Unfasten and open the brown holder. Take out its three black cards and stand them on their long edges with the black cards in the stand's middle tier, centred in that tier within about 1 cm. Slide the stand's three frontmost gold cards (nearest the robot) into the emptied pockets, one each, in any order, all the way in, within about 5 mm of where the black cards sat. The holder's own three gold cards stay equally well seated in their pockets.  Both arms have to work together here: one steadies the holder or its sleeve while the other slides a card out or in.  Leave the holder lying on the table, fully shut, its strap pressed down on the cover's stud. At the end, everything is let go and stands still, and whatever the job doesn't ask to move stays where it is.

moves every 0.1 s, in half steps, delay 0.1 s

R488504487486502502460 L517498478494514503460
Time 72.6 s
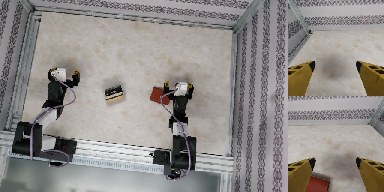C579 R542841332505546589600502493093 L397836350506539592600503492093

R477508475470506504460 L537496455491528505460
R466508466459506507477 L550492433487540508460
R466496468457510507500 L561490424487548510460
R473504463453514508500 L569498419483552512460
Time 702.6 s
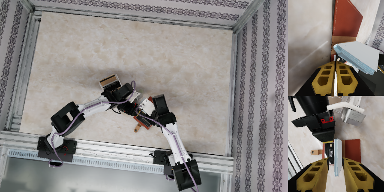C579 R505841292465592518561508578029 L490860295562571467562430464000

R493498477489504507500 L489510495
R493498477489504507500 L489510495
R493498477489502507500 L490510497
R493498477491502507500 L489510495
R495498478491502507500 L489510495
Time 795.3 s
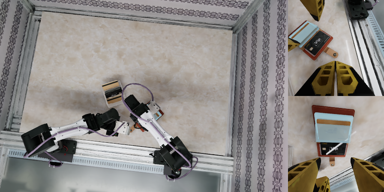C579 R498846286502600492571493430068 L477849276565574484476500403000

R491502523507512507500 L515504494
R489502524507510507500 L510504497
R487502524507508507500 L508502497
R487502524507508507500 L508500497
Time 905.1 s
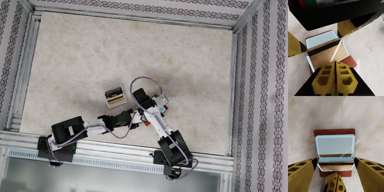C579 R510853301513599509563499423084 L500858293581555521524501403000

L485532496495500513500
L485532496495500513500
L487532495495500513500
L485530496495500513500
L485530496495500513500
L489524495495500513500
L489524495495500513500
L490524497495500513500
L490524497495500513500
L490524497495500513500
R496500498 L490522497495500513500
L490522497495500513500
L490522497497500510500
L492522497497500510500
R496504497493498507500 L490522497495500511500
R493508495486498516500 L490524497495500513500
R493510495482498520500 L489524495495500513500
R489514493477496527500 L489524495495500513500
R500500500500500500500 L490524497495500513500
R500500500500500500500 L490524497495500513500
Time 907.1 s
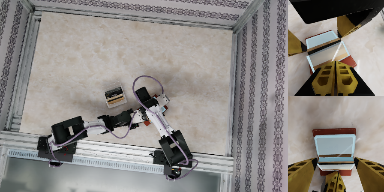C579 R510854301508600506563499422084 L500858293581555521524501403000

R504500502 L490522497495500513500
R504500502 L490522497495500511500
R504500503 L490522497497500510500
R506500503 L489516495494502517500
R506500503 L485512496493502523500
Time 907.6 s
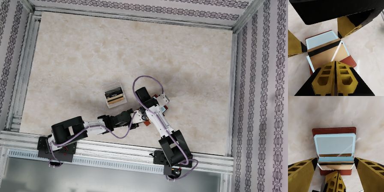C579 R510854301508600506563499422084 L500858293581555521524501403000

R506500503 L483498494492502521500
R504500503 L477488491494502519500
R504500503 L471472489496502515500
R504500502 L469452490497502510500
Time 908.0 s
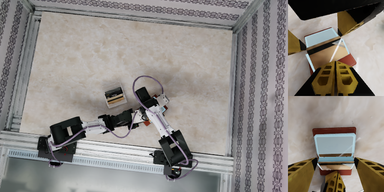C579 R509854301508600505563499422084 L498858292577560519524500403000

R504500502 L460444489499502508500
L456436489
L473440495
L492444499503502492500
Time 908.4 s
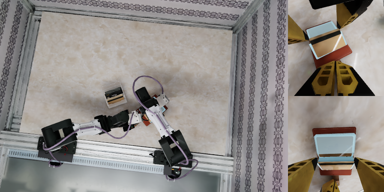C579 R509854301507600505563499422084 L491856289572567517524500403000

L508448503505502489500
L515446504505502487500
L517444506506502485500
L519440508506502483500
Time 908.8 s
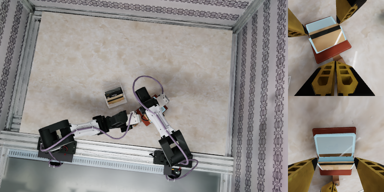C579 R509854301507600505563499422084 L489857289570570517524499403000

L519444506506502483500
L517458506507502487500
L513476505503502492500
L510488503
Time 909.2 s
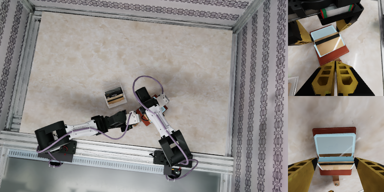C579 R509854301507600505563499422084 L490851289573566518524500403000

L510490503
L510490503
L510490503
L508490503
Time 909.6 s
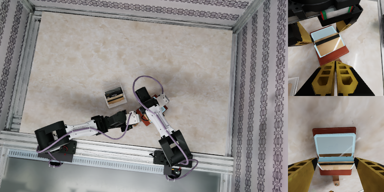C579 R509854301507600505563499422084 L490851289574565518523501403000

L506494503
L506494503
L504496503
hold
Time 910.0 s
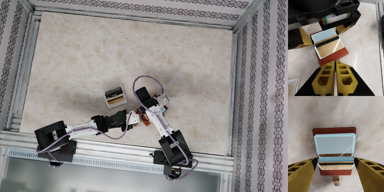C579 R509854301507600505563499422084 L491849289575564518523500403000

hold
L498504500
L498506500
L498504500
L498504498
L498504498
L498504498
R498504500495500505500 L498504498
R498506498491500509500 L498504498
R496510497486500516500 L498504498
R500500500500500500500 L498504498
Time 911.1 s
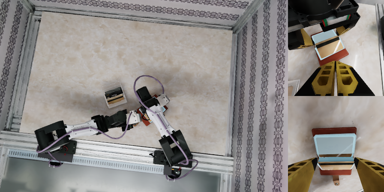C579 R510854301505600504563500422084 L491849290575563518523500403000

R500500500500500500500 L498504498
L498504498
L498504498
R496502498 L498504500
R493502495500496496500 L498504498
R493504495498496498500 L498504498
R491506493 L498504500
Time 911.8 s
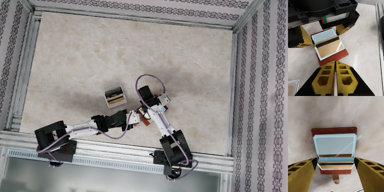C579 R510854301503600503562500422084 L491849290575563518523500403000

R489510491494496503500 L498504500
R487512490491494505500 L498504500
R487512490491496505500 L498504498
R487512490491496505500 L498504498
R487512490491496505500 L498504498
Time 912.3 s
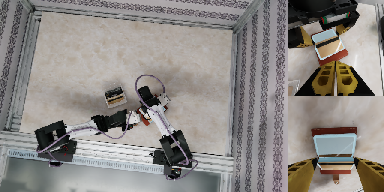C579 R510854301504600503563500422084 L491849290575563518523500403000

R487512490491496505500 L498504500
R487512490491496505500 L498504500
R487512490491496505500 L498504500
R489510491493498505500 L498504500
R493508495494498503500
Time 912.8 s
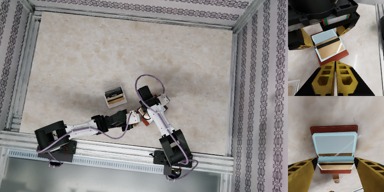C579 R509854300502600501563500422084 L491849290575563518523500403000

R496508497
R496504498
hold
hold
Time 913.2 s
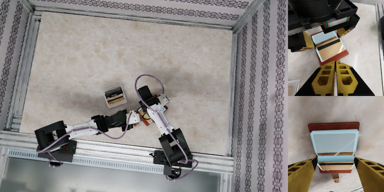C579 R508855300501600499564499423084 L491849290575563518523500403000

hold
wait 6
R500500500500500500514
R500500500500500500509
R500498500500500500506
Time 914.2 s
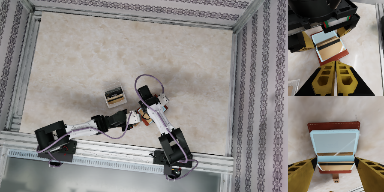C579 R508855300501600499564498423089 L491849290575564518523500403000

R498492502
R498492502
R498492502
R498492502
R498492502
R498492502
R498494502
R500494500
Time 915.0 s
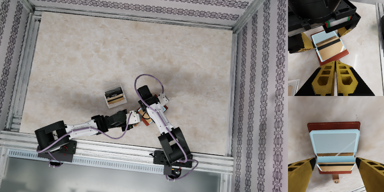C579 R508856300501600498564498423092 L491849290575564518523500403000

R500496500
R500496498
R500496500
R500496498
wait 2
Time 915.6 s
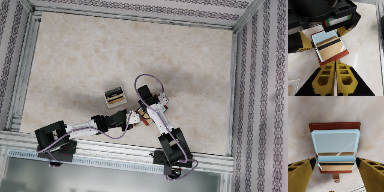C579 R508855300501600499564499423092 L491849290575564518523500403000

hold
R502492498
R502484498
R504472502
R508464503
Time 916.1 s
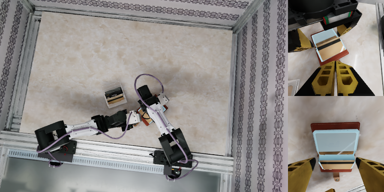C579 R508854301501600500564499423092 L491849290575564518523500403000

R517456504
R523452505
R522466499
R520484496
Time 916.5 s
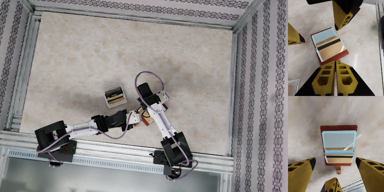C579 R508846303500600502564501424092 L491849290575564518523500403000

R515500488494500497500
R513504490
R511504495
R510504497
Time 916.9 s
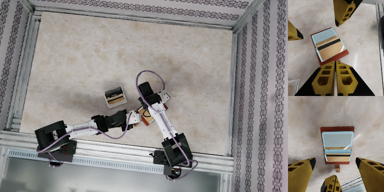C579 R509845302501600500565500424092 L491849290575564518523500403000

R510504497
R506504497
R504504498
R502504498
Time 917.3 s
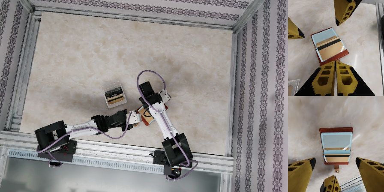C579 R510845302501600500564499423092 L491849290575564518523500403000

R502504498
R502502498
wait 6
R491510489500500500495 L478488503
R481518480500500500495 L458478505
R477524475500500500490 L444466507
R469520480504500502490 L452444506
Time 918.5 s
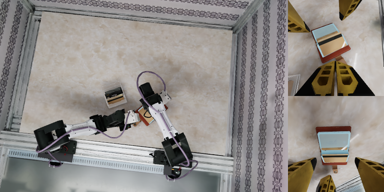C579 R510846300502600497565496424086 L486852290573566518524500403000

R469514492508502503490 L462442501503504494500
R474506503511504505490 L475462495
R477510507511506505490 L483482492
R477514509511504505490 L491490491
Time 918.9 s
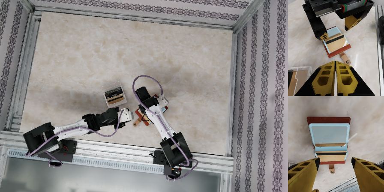C579 R508849296503600495566494425071 L482845292575563519524501403000

R476516505511504505490 L493488493
R479512509511504505490 L493486493
R479512509509504505490 L493486495
R479514511509502505490 L495484495
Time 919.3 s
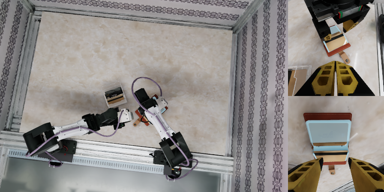C579 R507851295503600495565495424056 L481846292575564518523501403000

R479518509508502503491 L498488496
R480522504508502503495 L498494498
R481518506506502503500
R485514508506502503500
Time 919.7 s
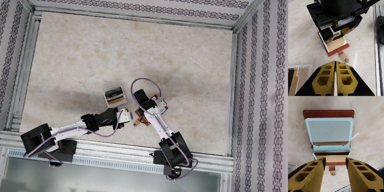C579 R506853294503600497565496424045 L481844291575564518523500403000

R485510512506502503500
R485510510506502503500
R487510510504502503500
R487510508
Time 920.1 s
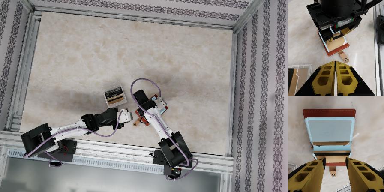C579 R505853295502600498565497424045 L480844291575564518523500403000

R489508507
R492508503
R496506500
R498504498
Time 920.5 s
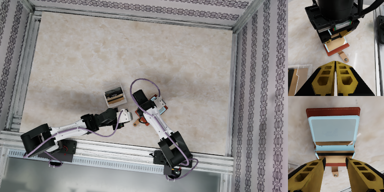C579 R504854296501600500565499424045 L480844291575564518523500403000

hold
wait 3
R500506498
R500510498
R498514496
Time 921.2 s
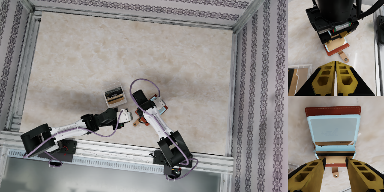C579 R504854295501600499564499423045 L480844291575564518523500403000

R496512497
R496512497
R496512498
R496512498
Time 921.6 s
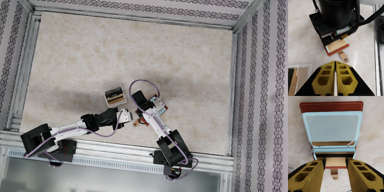C579 R503856295501600499565498424045 L480844291575564518523500403000

R494510499
R496508500
R496504500
hold
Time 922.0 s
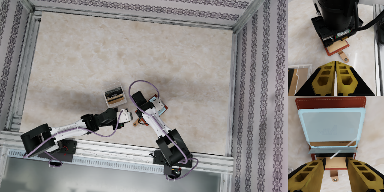C579 R503858294501600499565498424045 L480844291575564518523500403000

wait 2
R498490500500500500495 L478494517500498498514
R498478500500500500495 L454490534498496496508
R500472500500500500490 L445486541498496496505
R497444508500500500490 L442486539497498494500
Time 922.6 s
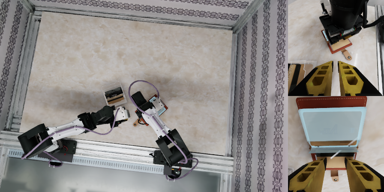C579 R503858294501600499564499424039 L476843295575563520526500403009

R494416517500500500490 L439492530496502497500
R494408521502500500492 L440502521494504499500
R488414520502506504495 L434506506494504499500
R488426516503510508500 L428512487492506497500
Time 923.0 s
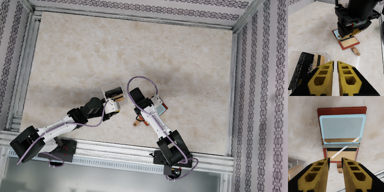C579 R500850299500600501564501423026 L465839303577559524530499405007

R486432516503514510500 L429516478490506497500
R471440524506518515500 L427514479490504497500
R459444529509524521500 L427514479489504495500
R457452527509524523500 L431516476490504497500
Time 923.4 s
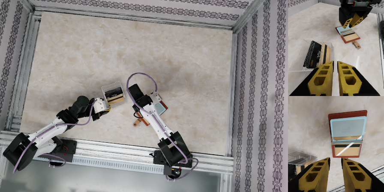C579 R497843303497600505559506420025 L453840304579556525532497405007

R446454535509526527500 L432520488490504497500
R431452547514528533500 L434522500489506495500
R439458546514522529500 L451522498488508497500
R434458552516524530500 L458522501488510497500
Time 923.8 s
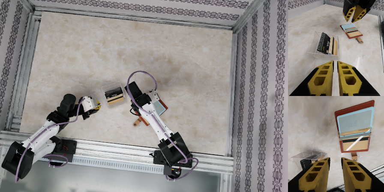C579 R492839307489599510548514413025 L440840307580553529537495407007

R428456557516528532500 L459524507487512495500
R439458548516522528500 L468524506488510497500
R430456553518524530500 L487516495488510499500
R426454555518526532500 L508500487494512497500
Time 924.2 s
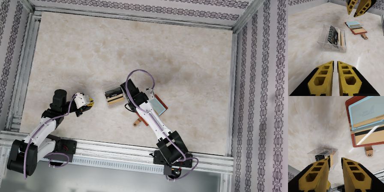C579 R485836312482597518535523409025 L432844310580553529538493408007

R435458548516520528500 L511498489492510497500
R434470534513512523500 L509498493492508499500
R436482520508506515500 L509498493492508499500
R433488514508502513500 L507500495492506499500
